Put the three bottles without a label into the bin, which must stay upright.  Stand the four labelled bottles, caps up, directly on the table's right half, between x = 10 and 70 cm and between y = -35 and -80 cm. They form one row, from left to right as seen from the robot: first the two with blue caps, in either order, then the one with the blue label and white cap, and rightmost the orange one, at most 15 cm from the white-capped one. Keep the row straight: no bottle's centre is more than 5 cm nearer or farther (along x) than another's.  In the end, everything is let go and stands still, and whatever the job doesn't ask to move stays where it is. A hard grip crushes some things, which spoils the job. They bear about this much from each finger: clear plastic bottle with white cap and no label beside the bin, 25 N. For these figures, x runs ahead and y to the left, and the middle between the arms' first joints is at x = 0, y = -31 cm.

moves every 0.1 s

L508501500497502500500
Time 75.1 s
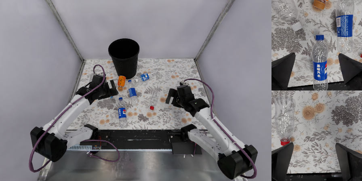C560 R561683335494578562595523480087 L456674347516578560595471513088

L515503501494504500500
L532504504489509500500
L547501508487512500500
L564498512485516500500
L573499512484517500500
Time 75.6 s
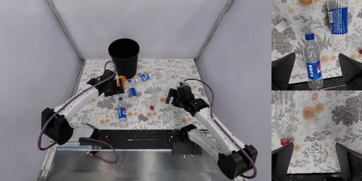C560 R561683335494578562595523480087 L470678351520587545597476505088

L576502511483518500495
L576504508483517500495
L575506506484517500500
L575508504485516500500
L574511502487516499500
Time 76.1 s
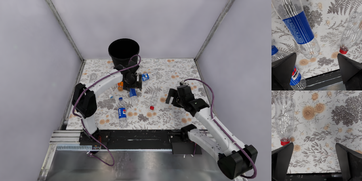C560 R561683335494578562595523480087 L501681358526593525596476488084

L572513500488516498500
L566514498490515497500
L562514499491514497500
L551513497493512496500
L542510496495511496500
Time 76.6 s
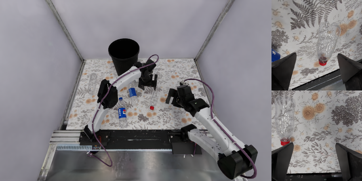C560 R561683335494578562595523480087 L527689363533593514593471476084

L527507492496509497500
L520502493497507498500
L512499493498505498500
L507497493498504499500
L503498491498504500500
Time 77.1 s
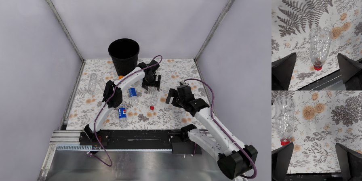C560 R561683335494578562595523480087 L532691363535593511591469473084

L503498492498504500500
L504498492498504499500
L504498493499503499500
L504499493499503499500
L503499495
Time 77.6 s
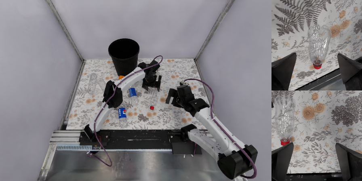C560 R561683335494578562595523480087 L533690362536593510590468471084

L501500497
hold
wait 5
L506507503501500499500
L513515505502501498500
L518529505
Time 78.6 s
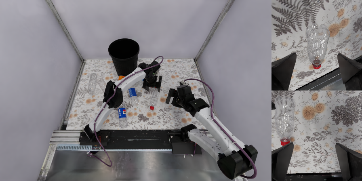C560 R561683335494578562595523480087 L534691361537593509590467470084

L521543503
L520545500500501500500
L517543498
L514532499500500500500
L511522500
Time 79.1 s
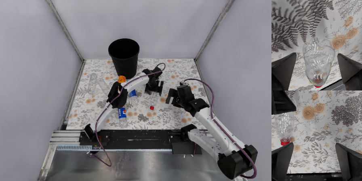C560 R561683335494578562595523480087 L539706361536593507589468468084

L508512501
L505508501
L504507500
L503507500
L502507499
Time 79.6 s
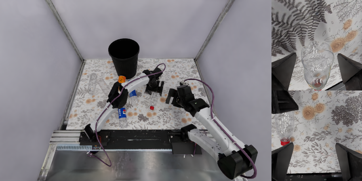C560 R561683335494578562595523480087 L540707362537592508589467467084

L502507499
L502507499
L501505499
L501503500
hold
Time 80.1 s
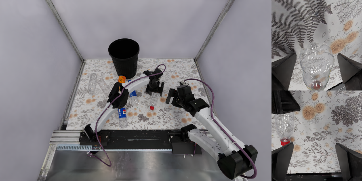C560 R561683335494578562595523480087 L541708361537592508589467468084

hold
hold
L499500501500500501460
L499500501500500501460
L499500501500500501460
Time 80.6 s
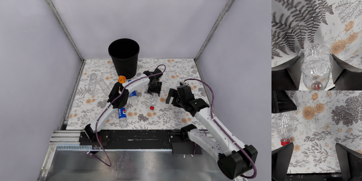C560 R561683335494578562595523480087 L541709361537593508589467469051

L500498501500500501478
L499498501500500501478
L499498500500500501478
L498498499
L498498499
L495493496499500502490
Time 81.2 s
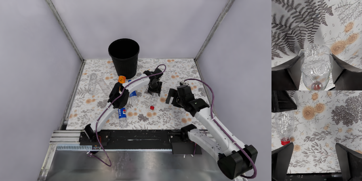C560 R561683335494578562595523480087 L541709361537593508589467469051

L491487493497500504490
L492473497500501502490
L496460503504502500490
L499461506506502498490
L499462507507503497490
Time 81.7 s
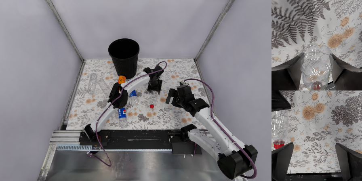C560 R561683335494578562595523480087 L539702362534594509590470469051

L499474505505503498490
L498479503503502498490
L500479503503502497490
L501484503503502497490
L500486503503502497490
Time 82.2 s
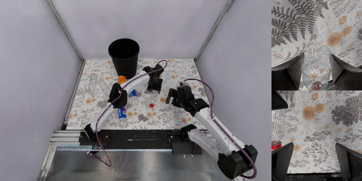C560 R561683335494578562595523480087 L539699362534594510590471468051

L501485503503502497490
L501486503503501497490
L501486503502501497490
L501486503502500497490
L501488502502500497490
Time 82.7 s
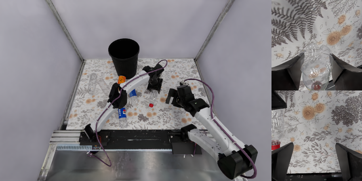C560 R561683335494578562595523480087 L539697362535593511589471466051

L502491501
L502497500
L502502501
L501506500
L500506499
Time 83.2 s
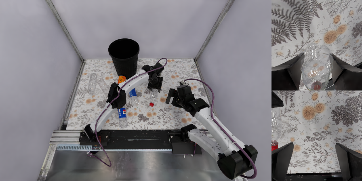C560 R561683335494578562595523480087 L539694362537592513589469465051

L500506499
L500506499
L500505499
L500505499
L500505499
L500505499
L494496504503502502490
L489488509507504503490
L480467519515506504490
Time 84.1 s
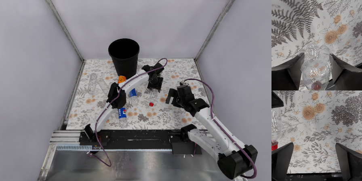C560 R561683335494578562595523480087 L539695363536592513588471462051

L472446529523507504490
L464420537530507503490
L459399542535507502490
L456391543538507501490
L455395542538507503490
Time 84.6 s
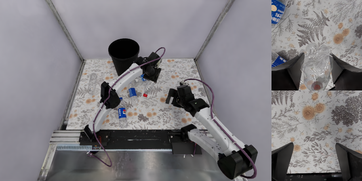C560 R561683335494578562595523480087 L529669374539584537583485447051

L456400540538506504490
L457403541539505504490
L457402540539504504490
L457396540541504503490
L457392540543503502490
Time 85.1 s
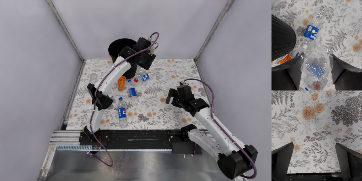C560 R561683335494578562595523480087 L516640386541566563578511438051

L457389539544502502490
L457392538543500501490
L457397539541499501490
L460413540536497500490
L463424541533496498490
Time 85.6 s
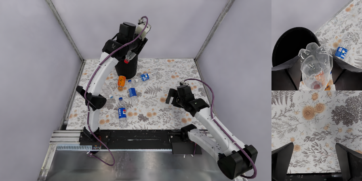C560 R561683335494578562595523480087 L504613399543538582576535444051

L468448544525495496490
L472465546520494495490
L475493551510493492490
L478519557503492491490
L483549560494492490490
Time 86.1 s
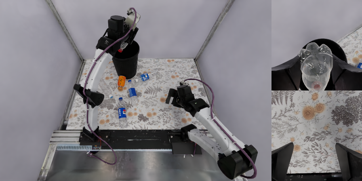C560 R561683335494578562595523480087 L490606417535521591582540459051

L486565559489491489490
L487568550487491488490
L488563542487491487490
L488556535489491487490
L487552531490491487490
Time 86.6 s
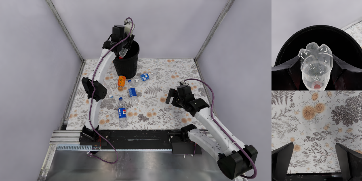C560 R561683335494578562595523480087 L484635433528537589589525462051

L487551527490490488490
L487553524489490490490
L488558521488491492490
L488560518488492493490
L487552513489492494490
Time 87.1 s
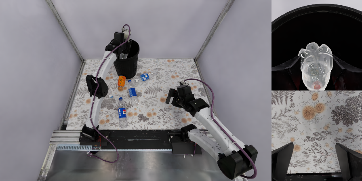C560 R561683335494578562595523480087 L480656440523549584594513468051

L486544509490493495490
L488535507492494496490
L490533505493495497490
L493526504494496498530
L495519503496497499530
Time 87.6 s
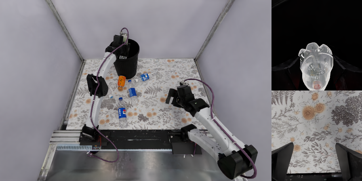C560 R561683335494578562595523480087 L477665441520554581595508471066

L497513504498498499527
L497508504
L497506504
L497506504
L497506504
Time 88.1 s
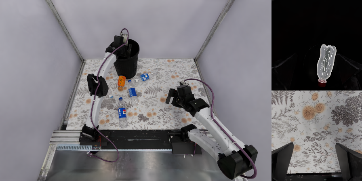C560 R561683335494578562595523480087 L477667441520556581596507472080

L497505504
L498501503
L499496502
L501492501
L501492501
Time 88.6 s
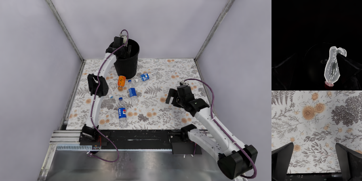C560 R561683335494578562595523480087 L476669441519557580596506473080

L501493501
L501495501
L500498500
L500498500
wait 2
L498491494500500500500
L496483489499499501500
L500461483503500501500
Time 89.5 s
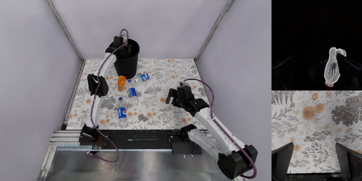C560 R561683335494578562595523480087 L476668442519556581596506473080

L503437478507500502500
L505417472510501501500
L505406466512502501500
L495411462509502500500
L482423459505502500500
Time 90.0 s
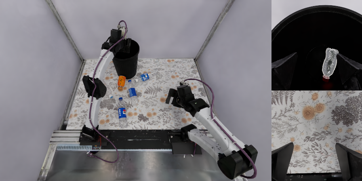C560 R561683335494578562595523480087 L477645434521547586596507473080

L457440457498499499500
L439454456493497498500
L419471457489495497505
L410482458486493496505
L417497459484493497506
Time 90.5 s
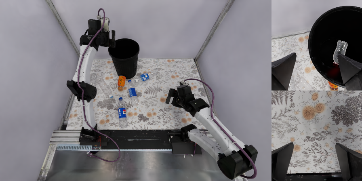C560 R561683335494578562595523480087 L449628424515550586598502482085

L429511462483494497500
L443533467479496499500
L451548471477497500500
L456565475474497501500
L458580478471497502500
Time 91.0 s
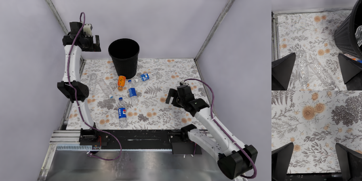C560 R561683335494578562595523480087 L426637417506564576600498493087

L461591482470498502500
L463600485470498502500
L466607485469498502500
L468606484470498502500
L472588484475499502500
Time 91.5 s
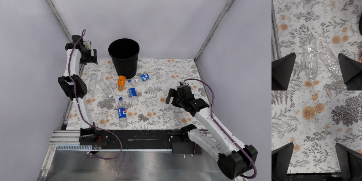C560 R561683335494578562595523480087 L411668414501584554600498500087

L476575483479499503500
L482555482484500502500
L488541484487500502500
L493527488491501502500
L495520491493501502500
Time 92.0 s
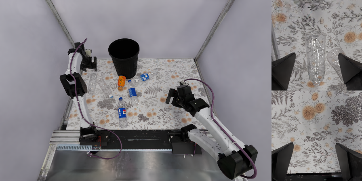C560 R561683335494578562595523480087 L405686411499591540600500503087

L497517491493501501500
L498516490493501501500
L498516490493502501500
L498515490493502501500
L498513490494501500500
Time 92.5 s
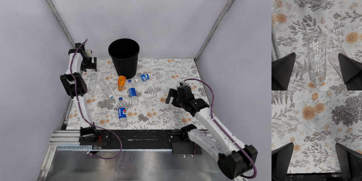C560 R561683335494578562595523480087 L404688411498592539600501502087

L499510490495501500500
L499506492496500500500
L500502494
L500499497
hold
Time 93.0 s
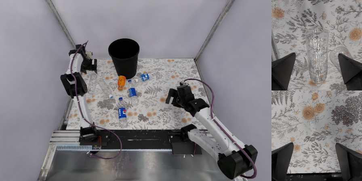C560 R561683335494578562595523480087 L404690409498594535600501502087

hold
L500498501
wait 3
L500498501
hold
L501498501
L499506507503498500500
L497513513505496501500
L498529512504496501500
L499541511503496500500
L500542510502497500500
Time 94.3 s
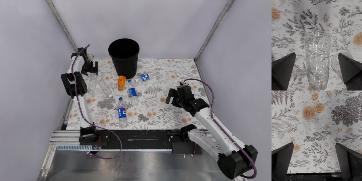C560 R561683335494578562595523480087 L403697409498594534600501503087

L500538512502497500500
L500530512502498500495
L500524509501498500495
L501518507501498500487
L501514506501498500490
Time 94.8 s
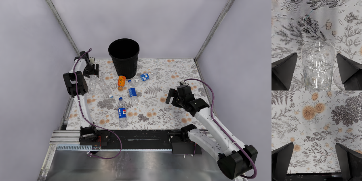C560 R561683335494578562595523480087 L403707411497594534600501504077

L502512505501499500487
L502512504501499500489
L502511503501499500487
L502511503500499500487
L502509503500499499487
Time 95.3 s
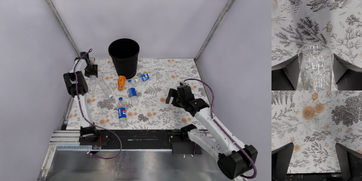C560 R561683335494578562595523480087 L403708411497594534600502505057

L502508503501499499487
L502508503501499499487
L502508503500499499490
L502508503500499499494
L502508502500499500494
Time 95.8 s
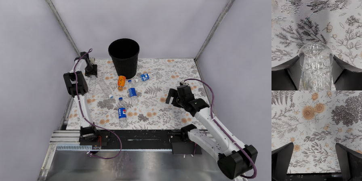C560 R561683335494578562595523480087 L403708412497594535600501505052

L503499497498499499494
L505491492496500499504
L503478493498500498500
L501465496500500498500
L499460498502500498500
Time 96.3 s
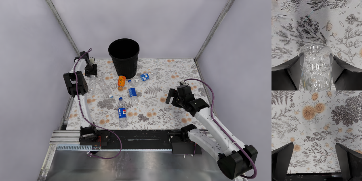C560 R561683335494578562595523480087 L403708411497594533600501506052

L498457503505500499500
L498465500504500498500
L499471498
L499472498
L500472499503501499500
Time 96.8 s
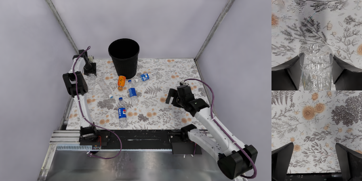C560 R561683335494578562595523480087 L402704412497594535600500507052

L501473500503501499500
L501473500503501499500
L501475500503501499500
L500480499
L500484499
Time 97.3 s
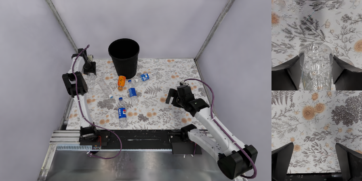C560 R561683335494578562595523480087 L403700411499594535600499507052

L499486500
L500489502
L500495502
hold
L500503501
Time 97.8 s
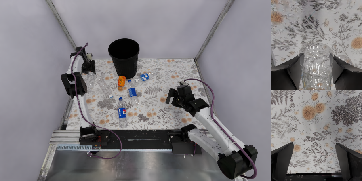C560 R561683335494578562595523480087 L403696412499593537600499507052

L500504501
L500503501
L500503501
L500503501
L500503501
L500504501
L500503501
L500503501
L499494500502499500500
L499485499503498500500
L500462500509495499500
L501439501514491498500
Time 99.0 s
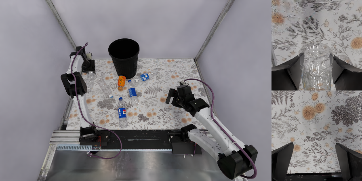C560 R561683335494578562595523480087 L403693412498592539600499507052

L508414503521487496500
L515400504525484494500
L524401504527482491500
L531410504526482489500
L538420504524483486500
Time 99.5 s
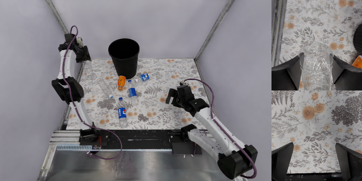C560 R561683335494578562595523480087 L407656413495576565597488522052

L541425505524484485500
L539427505524483483500
L535423505525482482500
L534419506527482480500
L534415507528483478500
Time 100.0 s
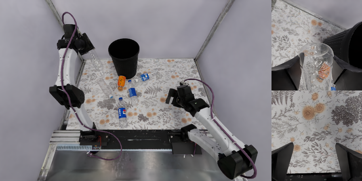C560 R561683335494578562595523480087 L423630413496557582588463529052

L534411511530483477500
L533408512532484477500
L532418517531485480500
L530428520530485484500
L528447527527485491500
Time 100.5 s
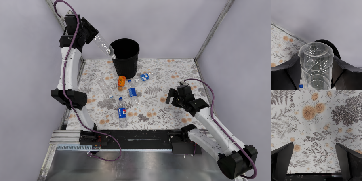C560 R561683335494578562595523480087 L437604417494530595575438524052

L527462534524485498500
L531493542517487507500
L536518548511489515500
L540543546503492522500
L541556542498494527500
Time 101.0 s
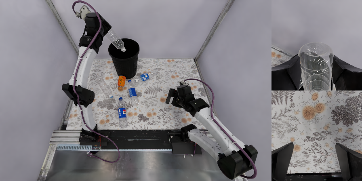C560 R561683335494578562595523480087 L451601427486513598578441519052

L537561535495495528500
L534563530494497528500
L530564525493498527500
L528564522492499526500
L525565520492500524500
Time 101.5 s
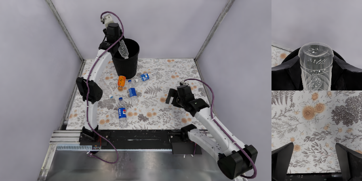C560 R561683335494578562595523480087 L467623437483517597594473521052

L524567519491502522500
L520567516489503519500
L518567515489504517500
L514562513489503514500
L513556511490504512500
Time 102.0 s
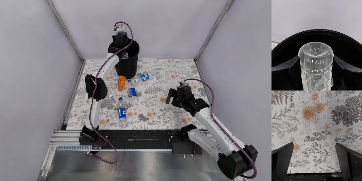C560 R561683335494578562595523480087 L472642441484525595598494518052

L511542508493503508500
L510531506495502506500
L509519504497502503532
L509514503499501502532
L508514502499501501526
